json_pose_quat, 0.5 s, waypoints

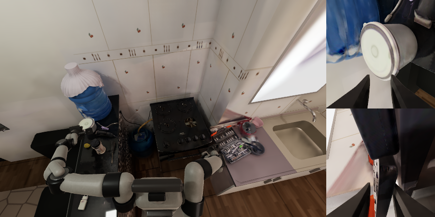R 419 -496 -18, 63 -78 -8, 16 23 -96, 29. L 449 579 272, 77 12 -63, -62 -10 -77, 26. Camera -104 -34 1159, 63 1 -77, -2 -100 -3
{"right": {"position": [0.419, -0.496, -0.018], "rotation": [0.310, -0.150, 0.719, -0.603], "gripper": 0.029}, "left": {"position": [0.449, 0.579, 0.272], "rotation": [0.325, -0.688, 0.585, -0.280], "gripper": 0.026}}

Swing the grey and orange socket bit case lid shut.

{"right": {"position": [0.422, -0.492, -0.021], "rotation": [0.321, -0.135, 0.713, -0.608], "gripper": 0.006}, "left": {"rotation": [0.325, -0.688, 0.586, -0.279], "gripper": 0.028}}
